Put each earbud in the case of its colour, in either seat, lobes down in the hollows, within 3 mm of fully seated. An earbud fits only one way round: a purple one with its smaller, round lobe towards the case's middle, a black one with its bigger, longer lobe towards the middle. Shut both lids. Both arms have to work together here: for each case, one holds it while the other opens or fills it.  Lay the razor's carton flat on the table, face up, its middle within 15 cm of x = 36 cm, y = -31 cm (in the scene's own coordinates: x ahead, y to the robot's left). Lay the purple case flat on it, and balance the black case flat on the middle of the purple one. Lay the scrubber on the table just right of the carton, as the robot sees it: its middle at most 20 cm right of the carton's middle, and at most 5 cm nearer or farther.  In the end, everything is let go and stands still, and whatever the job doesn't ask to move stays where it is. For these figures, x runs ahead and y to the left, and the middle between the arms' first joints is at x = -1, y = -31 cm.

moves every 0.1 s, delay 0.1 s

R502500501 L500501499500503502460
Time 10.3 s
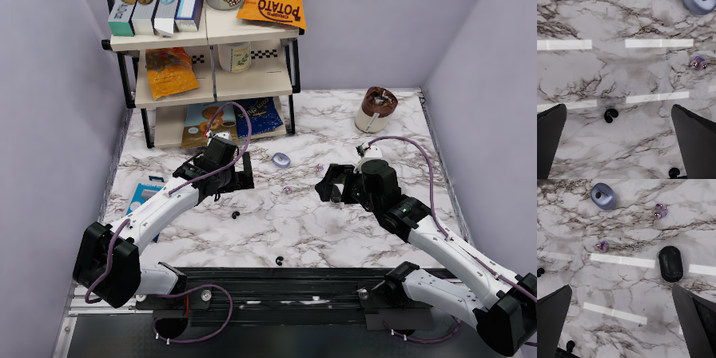C560 R549699360465552578593532520104 L477710368516577561598479501104

R504499501500500499500 L501502498500506504460
R507498502500501498500 L501504496499511507460
R511498503 L502505495499514509475
R513496504500501497500 L503506494498518511480
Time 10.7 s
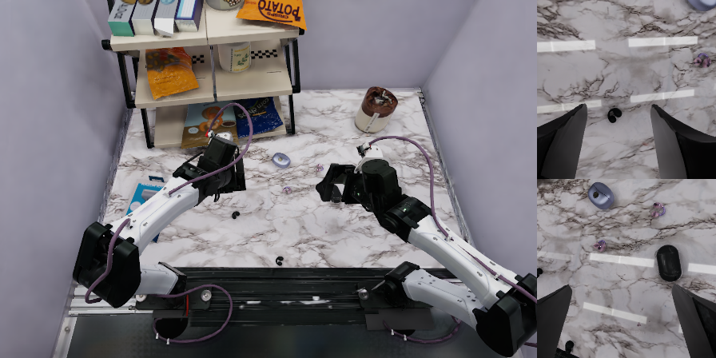C560 R550700361467553578593531519104 L476711367516578560599484495050

R514494504 L504505494498521512492
R514491504501500497500 L505504494499523513500
R514488504501499497500 L506502495499525513500
R514485505502499497500 L507499496500526513500
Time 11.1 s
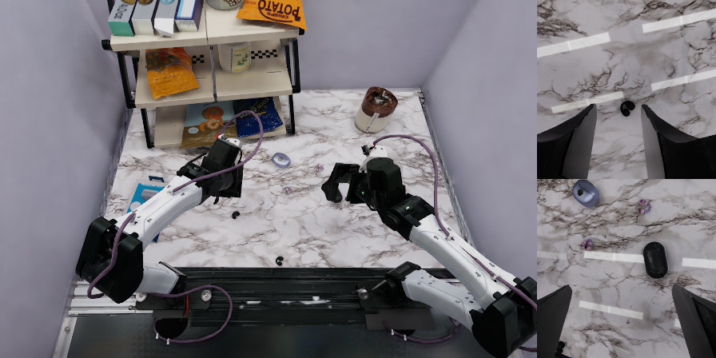C560 R555702361471557577595528515104 L476715364517583554597495477042

R514482506503499497500 L507498497500526513500
R514479507504499497500 L507497497501527513500
R514478506504499497500 L507496498501527513500
R515478506504499497500 L506497498500528513500
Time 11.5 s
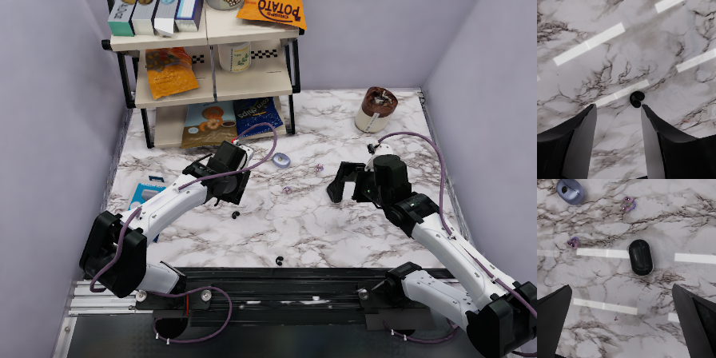C560 R560702362474560576596525513104 L477718362517586547589507455042

R515478506503499497500 L506497498500528513500
R515479506503499497500 L505498498500528513500
R515480506503499497500 L506498497499528513500
R515481506503499497500 L506498497499529513500
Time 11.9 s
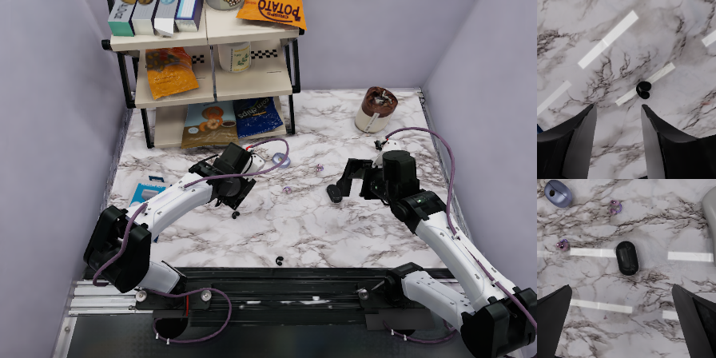C560 R566700363477561576597522511104 L477720359516590541573517434042

R516482506503499497500 L506498498499529513500
R516481506503499496500 L505498497499529512500
R515481506503499496500 L505498497499528513500
R515481506503499496500 L505498498499528513500
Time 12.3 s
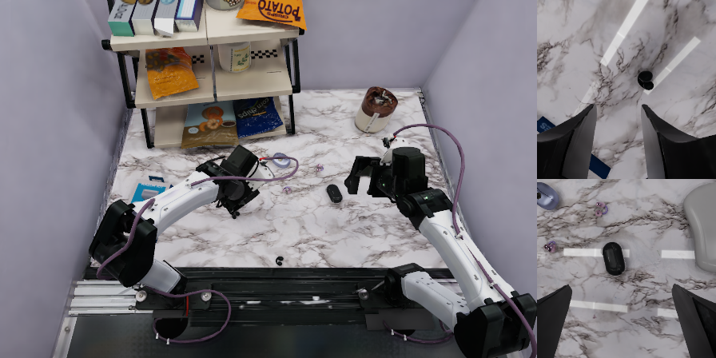C560 R571699364481562576598519509104 L476722357513593534551523417042

R516482506502499496500 L505498498498528513500
R517484506502499496500 L503499498498528513500
R516484506502499496500 L502498499498528513500
R515484505502499496500 L502499498499528514500
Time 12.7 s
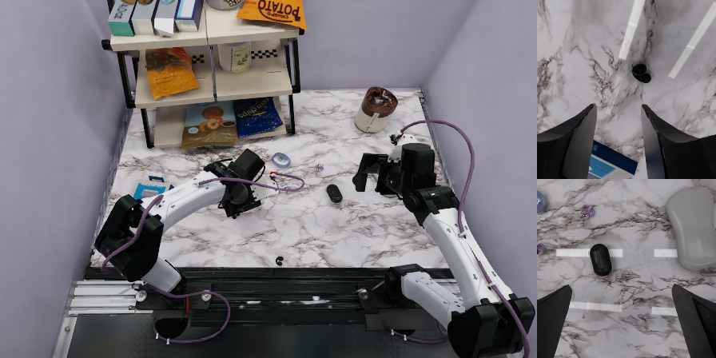C560 R577697365485563576599515507104 L477724355509596528525525406042

R515483506502498496500 L502498499499528514500
R516483506502499496500 L502499499499527514500
R517483506502499496500 L501498500499527515500
R517484505502499496500 L500498501499527515500
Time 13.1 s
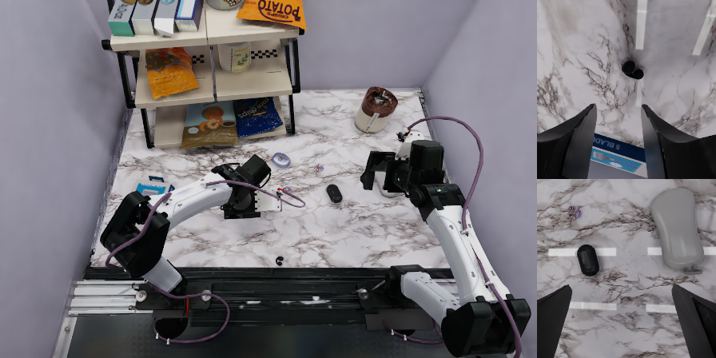C560 R583696365489565575599512505104 L477726353504597523497523403042

R516483505502498496500 L500498501498527515500
R516483506502498496500 L500498501498527515500
R516484506502498496500 L500499501498527515500
R516484506502498496500 L500499501498528515500
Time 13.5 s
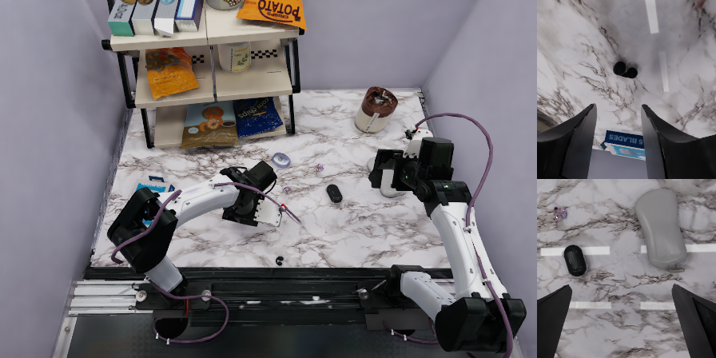C560 R588695366492566575600508503104 L477728352496598519469517406042

R517484505502499495500 L500500501498528515500
R516483505502498496500 L500501501498526515500
R514483505503498496500 L499502501498523514500
R511484505503498497500 L498502500498520513500
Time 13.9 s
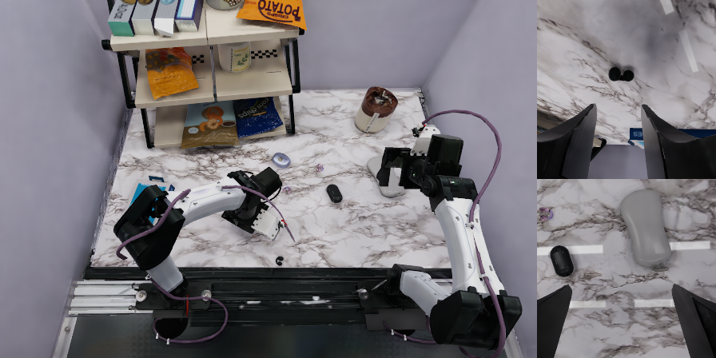C560 R594694366496567574600505501104 L478730352490598519446510417042

R506486504503498497500 L497499501498514510500
R505486504503498498500 L497500500498512509500
R507485505503498498500 L497502499498512509500
R509484505503499498500 L498503499498514510500
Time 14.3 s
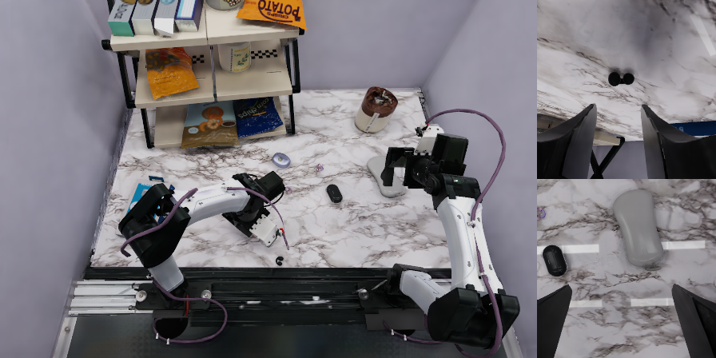C560 R596694366497568574600503502104 L478731352486597519436506424042

R510484506503499497500 L498504499498514511500
R506485505503498498500 L496503499498511509500
R503486505503498499500 L495501499499507507500
R501486505503498499500 L495499499499504505500
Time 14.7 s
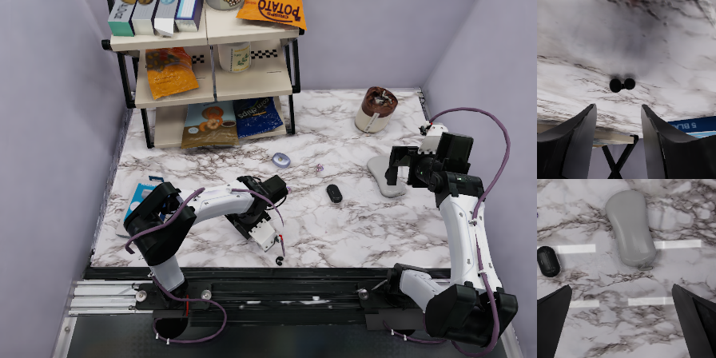C560 R598693366498568573600502501104 L479732352483597520428502431042

R500486505503498499500 L495499498499503505500
R500486505503498499500 L495499498499502504500
R500486505503498499500 L495499498499502504500
R500488504503498500500 L495499498499501504500
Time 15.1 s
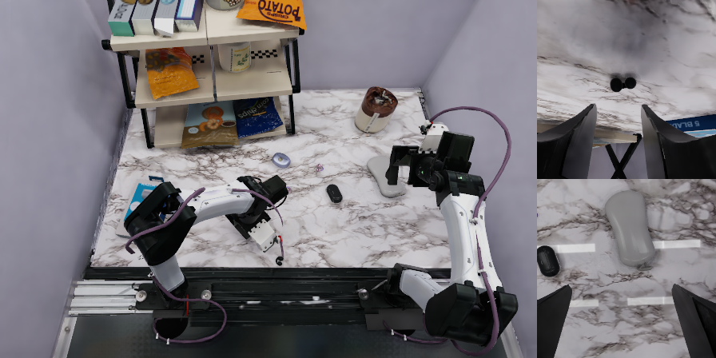C560 R598691367498567574600501502104 L478732353483596520427501432042

R500493502 L496499498499501503500
L497500498
hold
hold
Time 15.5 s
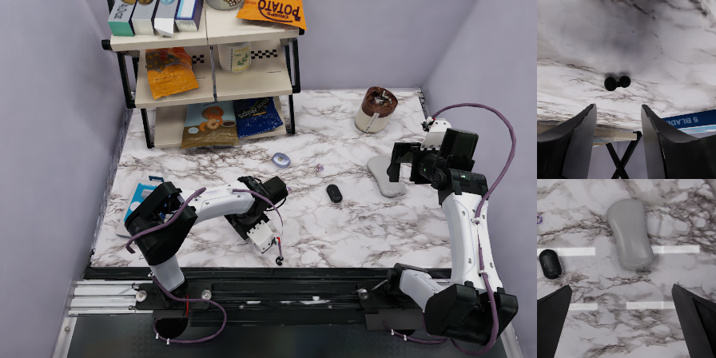C560 R598690367497566575600501503104 L477732352480596520426498433042

hold
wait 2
L502501499500504500500
L503501499500509500500
L504502498500513500500
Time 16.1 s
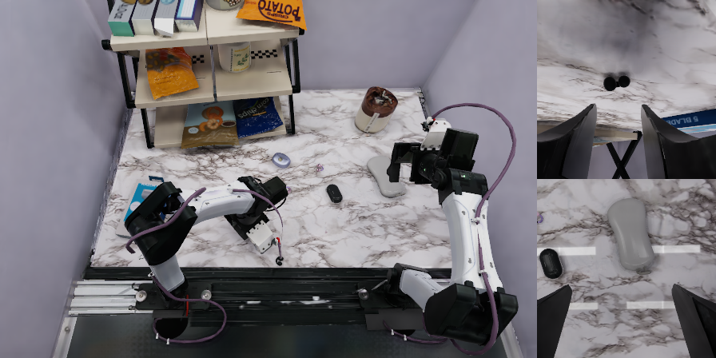C560 R598689367497566575600501503104 L478732352480596520424497435042

L503503497501515499500
L503503499502511498500
L504501502502507497500
L505503504503504496500
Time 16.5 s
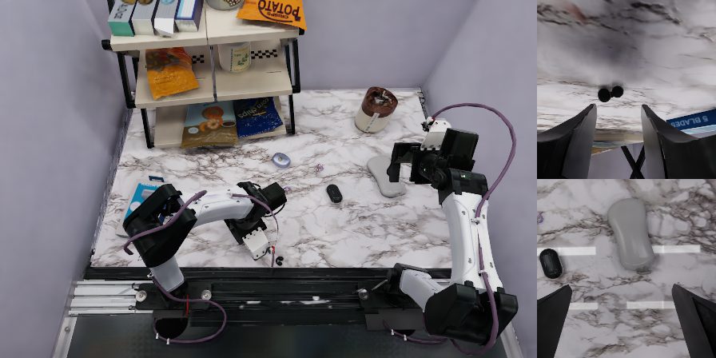C560 R598689367497566575600501503104 L477734350480596520417494444042

L504506504503502497500
L502509502502501497500
L503508503502500497500
L503510503
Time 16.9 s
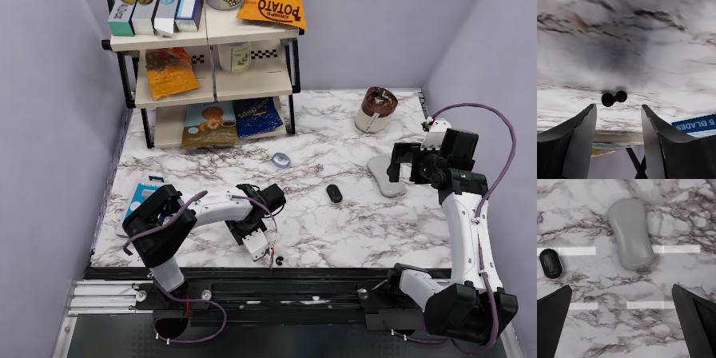C560 R598689367497566575600501503104 L478736350482596521416496445042

L502509502
L501509501
L500508501
L501506501
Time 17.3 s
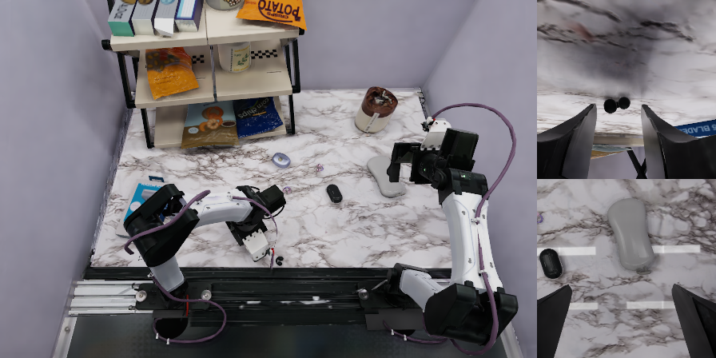C560 R598689367497566575600501503104 L478737351483596522416497445042

L500506501
L500504501
L500504500
L499504500
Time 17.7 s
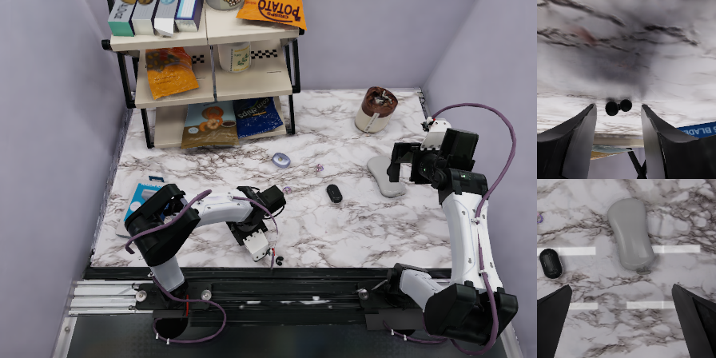C560 R598689367497566575600501503104 L478738351483596522416498445042

L499504500
L499503500
hold
hold
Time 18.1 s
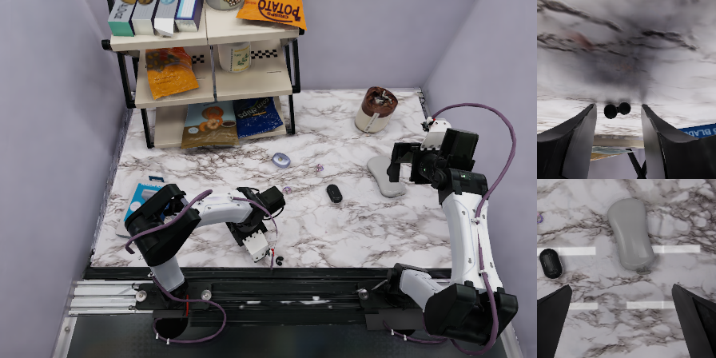C560 R598689367497566575600501503104 L478738351483596522416498445042

hold
hold
hold
L500500499499500500495
L500500499499500500495
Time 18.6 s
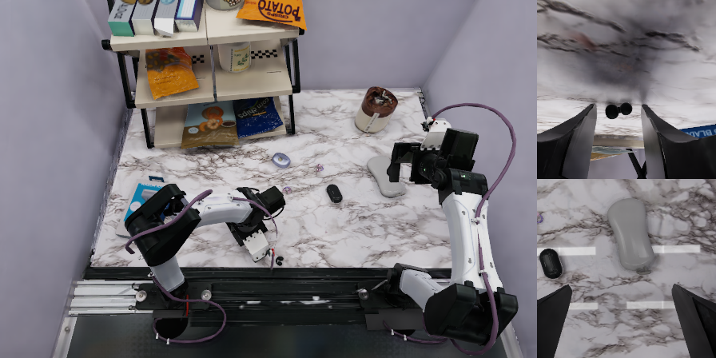C560 R598689367497566575600501503104 L478739351484596523416499445041

L500500499500500500492
L500500499500500500492
L500500499500500500492
L500500500500500500492
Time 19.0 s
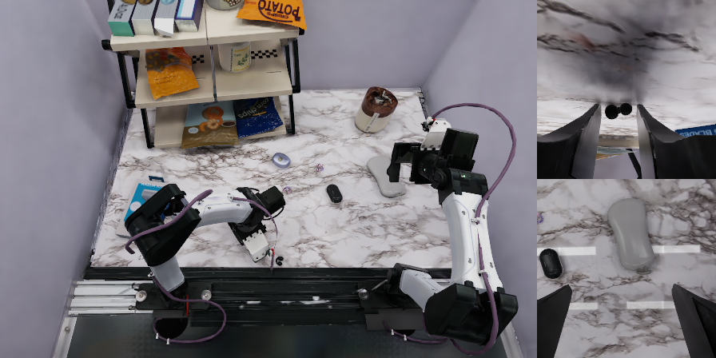C560 R598689367497566575600501503104 L478739351484596523416498446030

L500500500500500500492
L500500500500500500492
L500500500500500500492
L500500500500500500495
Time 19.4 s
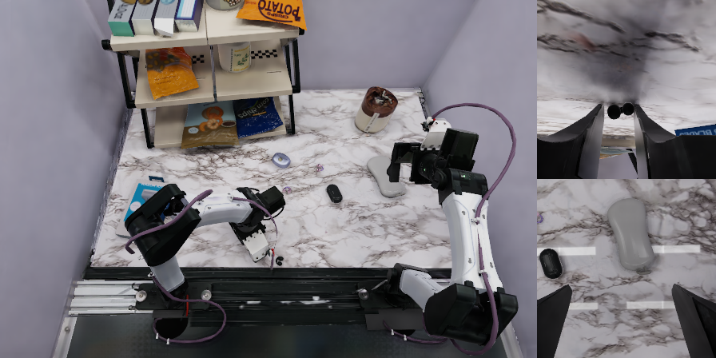C560 R598689367497566575600501503104 L478739351484596523416498446026

L500500500500500500495
L500500500500500500506
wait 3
L500494500
L500488500
L500477500
L501466501
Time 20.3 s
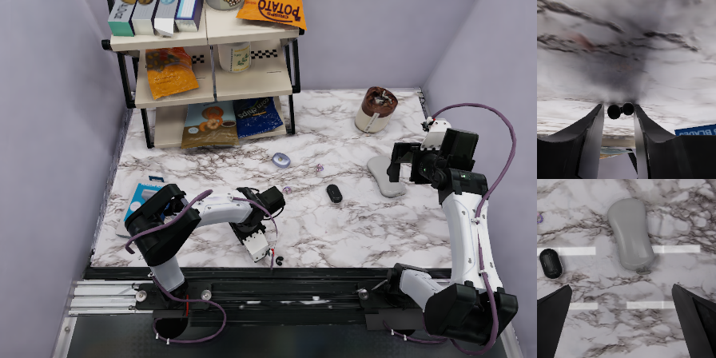C560 R598689367497566575600501503104 L477739350482596522416497446026

L508460503502497495500
L514459505504495489500
L517467504504491485500
L519474503504487481500
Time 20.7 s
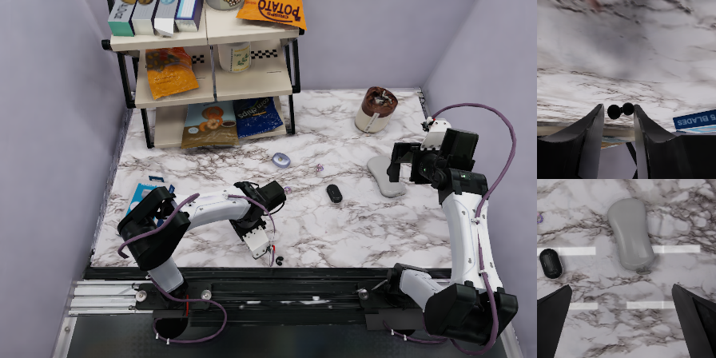C560 R598689367497566575600501503104 L479730351486596523417501444026

L525478503505485477500
L530480505506483474500
L535482507507482471500
L537485508507481470500
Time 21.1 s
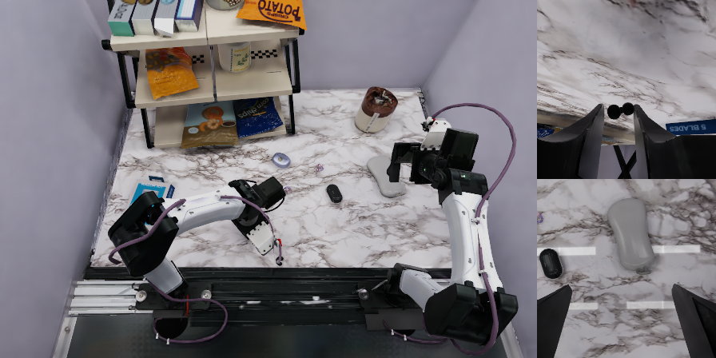C560 R598689367497566575600501503104 L483727351498597525427516434026

L538488507507481469500
L538490505506481469500
L538491504506481469500
L540490506506481468500
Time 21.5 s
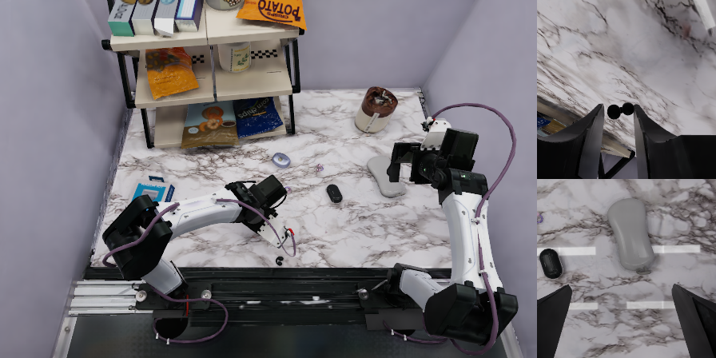C560 R598689367497566575600501503104 L490727352514594531444533424026

L541489507506481467500
L542488508506481466500
L543485509506482465500
L544483509506482465500
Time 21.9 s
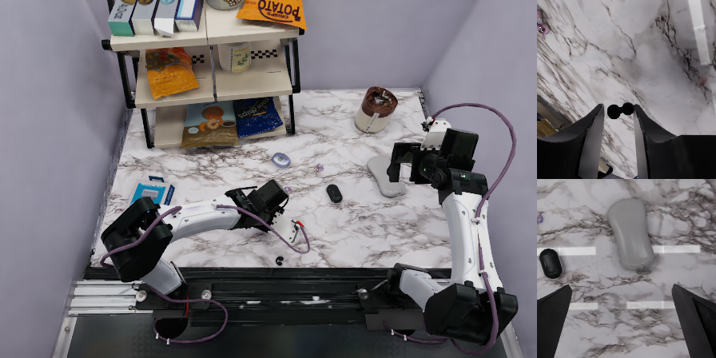C560 R598689367497566575600501503104 L497729352527588538466546418026

L544481510506482464500
L544480511506481464500
L543479512506481464500
L542479513506480465500
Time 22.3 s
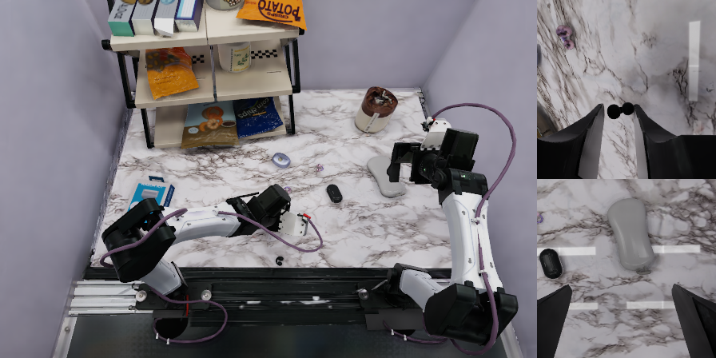C560 R598689367497566575600501503104 L506729352542579546492553416026

L540480513506480465500
L538483513506480466500
L536483513505480466500
L536480514505479465500
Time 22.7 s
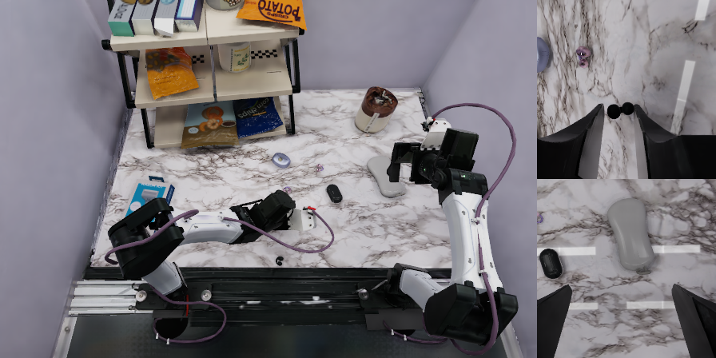C560 R598689367497566575600501503104 L514730353550567555517554418026

L536477515505479464500
L535476514505479463500
L533476514505480463500
L531476513505480463500
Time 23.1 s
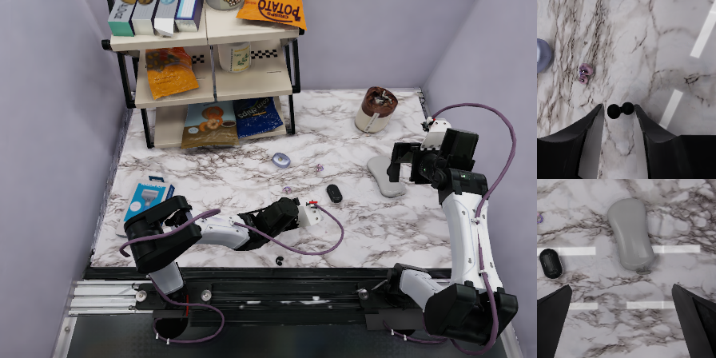C560 R598689367497566575600501503104 L521730355554554564542549424026

L529475513504480462500
L528474513504479462500
L525475513504479461500
L523475512504480462500
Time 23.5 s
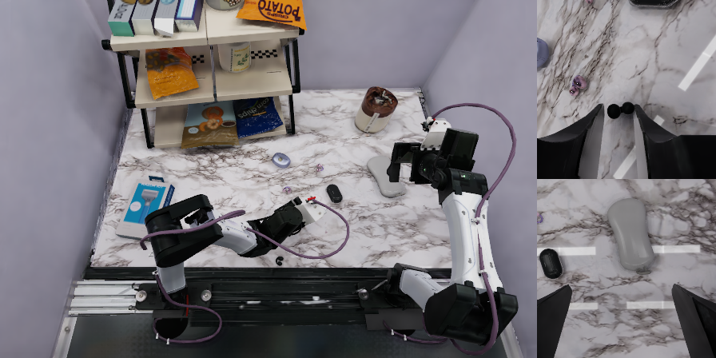C560 R598689367497566575600501503104 L527731356554541574564537433026

L522476512503481462500
L520475511503481462500
L519476511503483463500
L518478511504484465500
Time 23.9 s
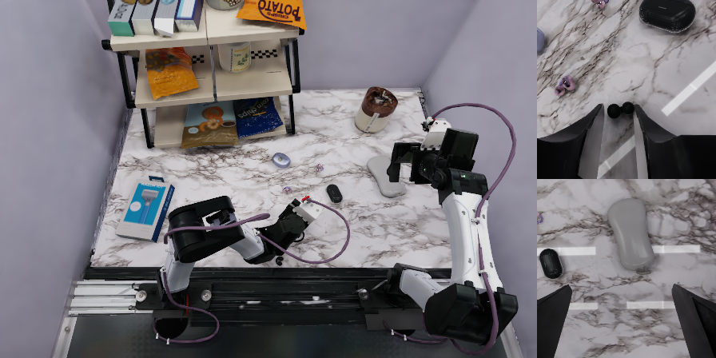C560 R598689367497566575600501503104 L530733357549529582580522444026

L516480510504489472500
L514485508503492479500
L512488506502496484500
L511489504502497488500
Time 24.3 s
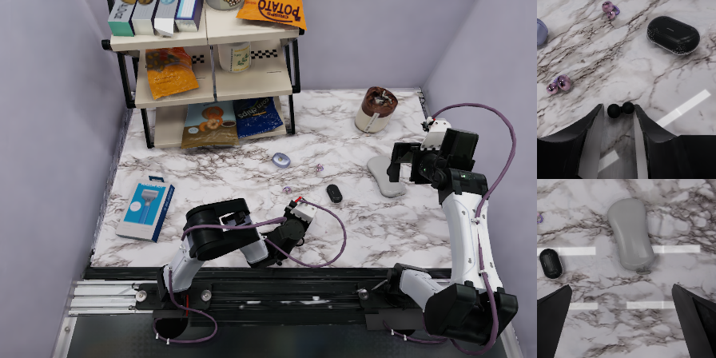C560 R598689367497566575600501503104 L532733359546520587587510452026

L510492503502498490500
L510495503501498491500
L510497503501499492500
L509498502501499494500
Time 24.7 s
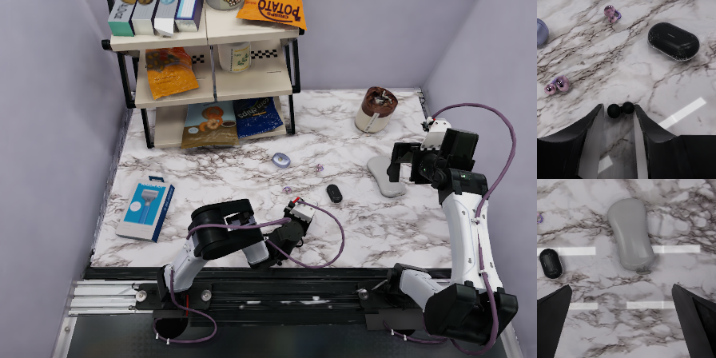C560 R598689367497566575600501503104 L532733360546517587588506453026

L508500501500500495500
L508500501500500496500
L507500501500500496500
L507500501499500497500
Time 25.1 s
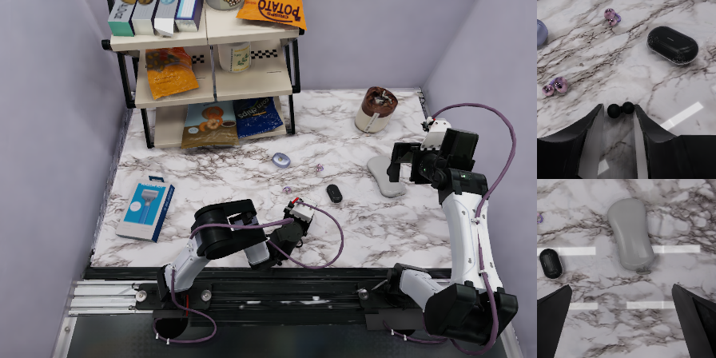C560 R598689367497566575600501503104 L533733360546515588588505453026

L507500500
L507500500499500498514
L507500500499500498514
L506500500499500498511
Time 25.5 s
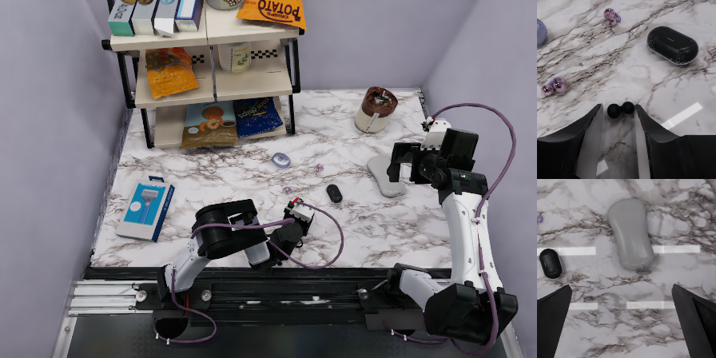C560 R598689367497566575600501503104 L533735360545516588589505454039

L507495501500500496500
L505495500501501497500
L504495500
L503495500
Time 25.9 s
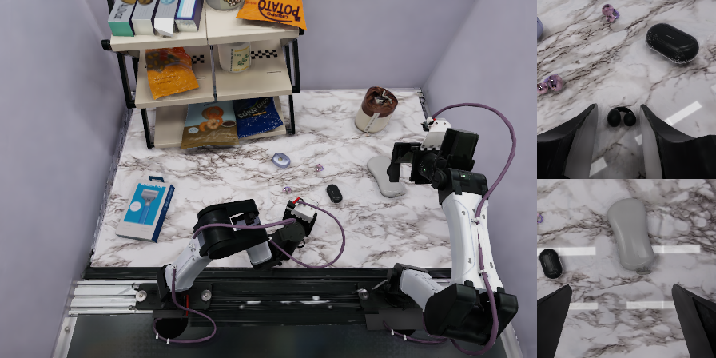C560 R598689367497566575600501503104 L534735360545516588589504454039

L502495500
L502495500
L502495500
L501495501
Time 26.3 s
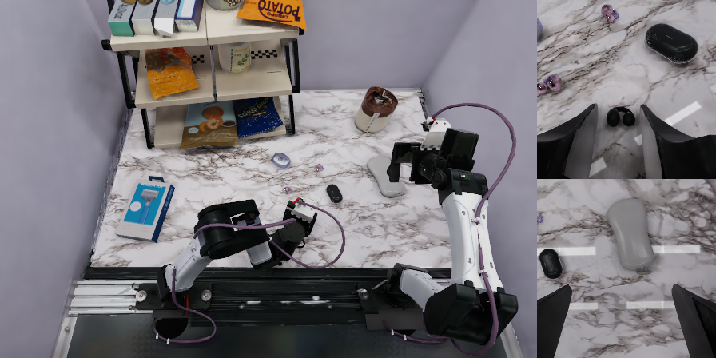C560 R598689367497566575600501503104 L534735360545516588589503454039

L501495501
L500497501
L500498501
hold
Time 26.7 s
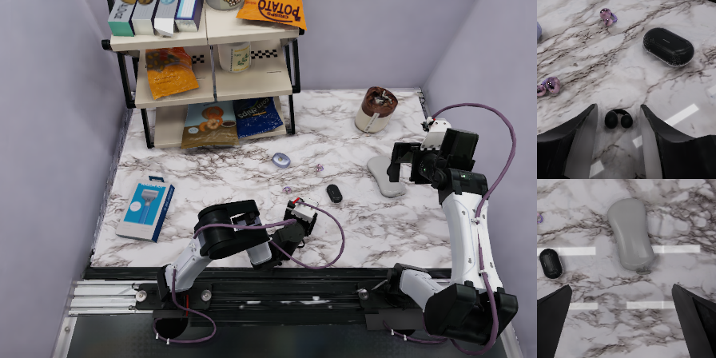C560 R598689367497566575600501503104 L534734360546515588588502453039

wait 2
L499496501
L499493501
L499487500
L499482500
L500471500
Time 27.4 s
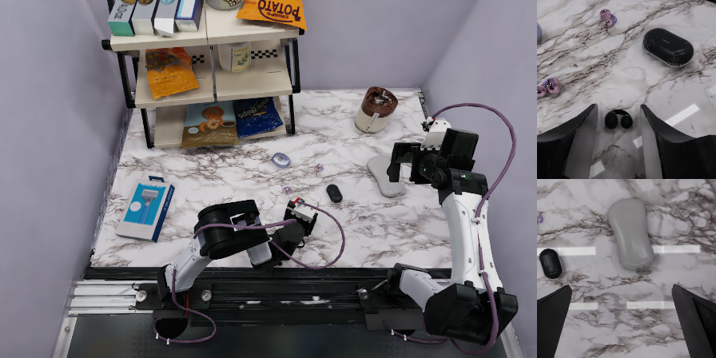C560 R598689367497566575600501503104 L534733360546515588588503453039

L499463501
L494466512498500501500
L490473522496500504500
L485485534493501506540
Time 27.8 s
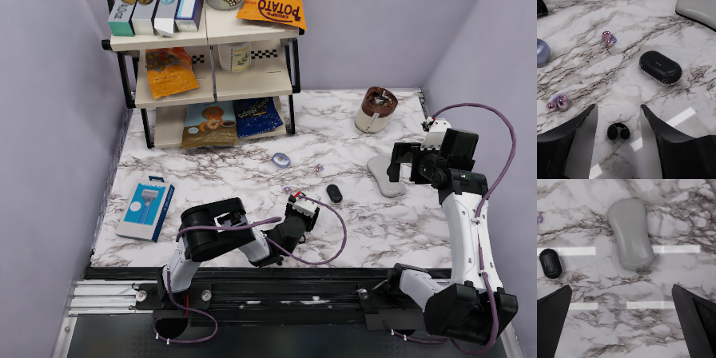C560 R598689367497566575600501503104 L535722361547514587588501452039

L480493543492501507540
L482498537492502507540
L484500534491504506514
L487499533491505506509
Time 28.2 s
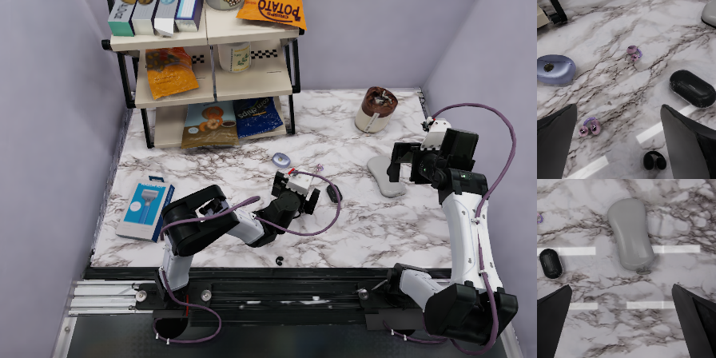C560 R598689367497566575600501503104 L529722374545522587588503453090

L485496538491506505500
L488494528493504503500
L486495526493504503500
L487496526493505504500
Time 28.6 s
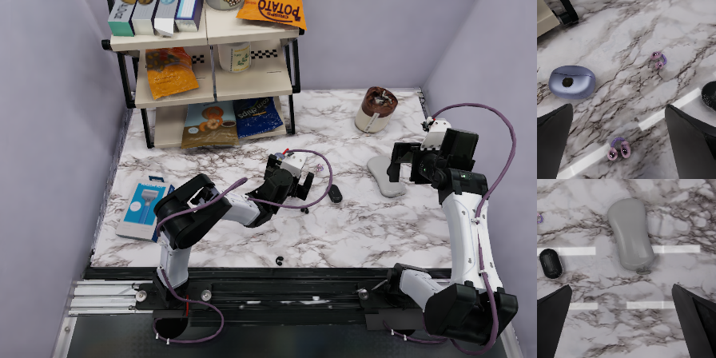C560 R598689367497566575600501503104 L524723385545531584588503452091

L485495532492506504500
L483493532494504503500
L483499527493503503500
L487506518493504504500
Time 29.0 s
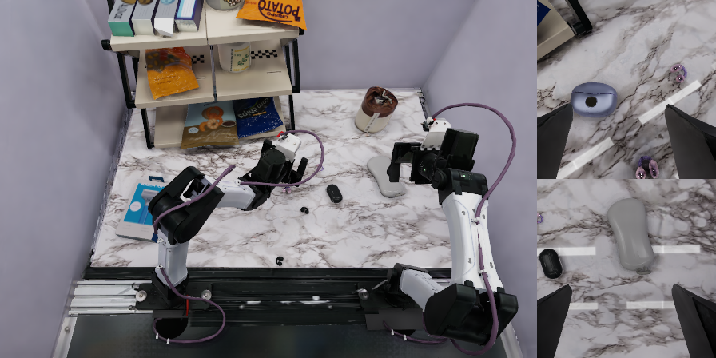C560 R598689367497566575600501503104 L520720396547535581586502449091

L490507515493504504500
L489508515493503504500
L489509513494503504500
L490508511494502503500
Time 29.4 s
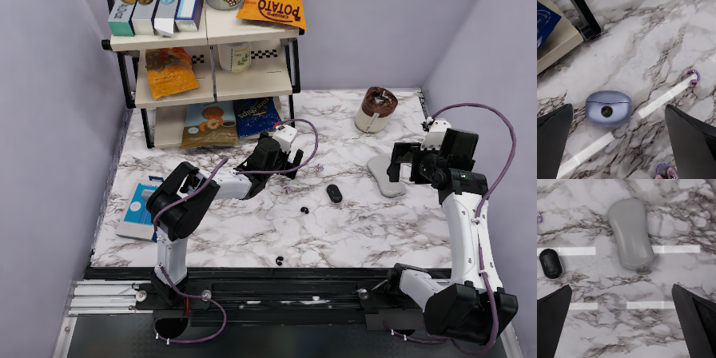C560 R598689367497566575600501503104 L518720401549540578584501446091

L491507509495502503500
L492506509496501502500
L492505509496501502500
L492505510496501502500
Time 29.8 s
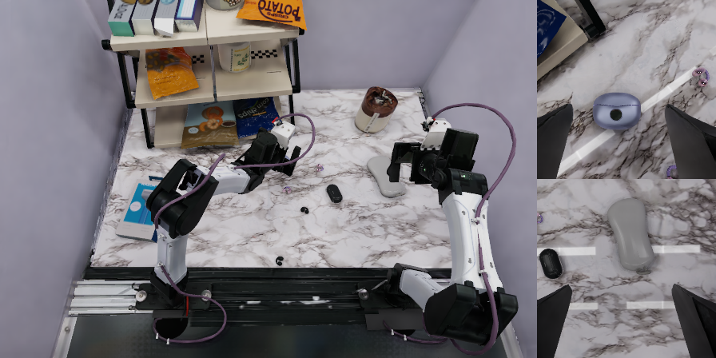C560 R598689367497566575600501503104 L516721403550542576583501445091

L492505508497500502500
L493504506497500502500
L494504503
L495504502
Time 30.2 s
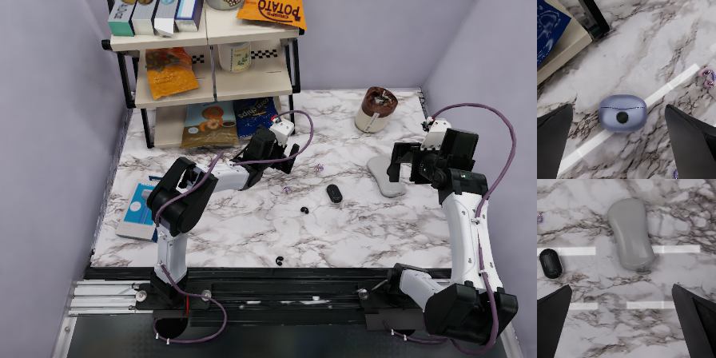C560 R598689367497566575600501503104 L516722404550544575583501444091

L495503503
L495502503
L496502503
L497501502
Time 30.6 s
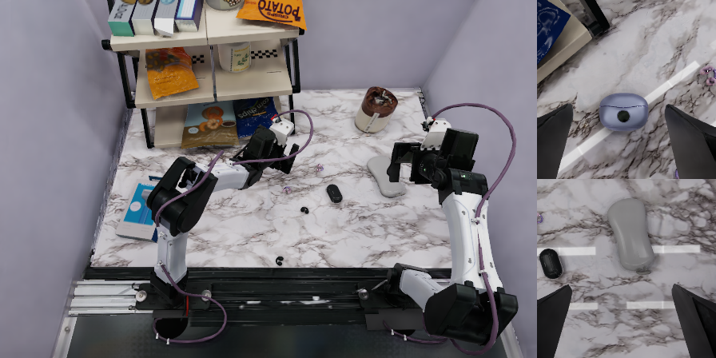C560 R598689367497566575600501503104 L515722405549545574583501444091

hold
hold
hold
hold
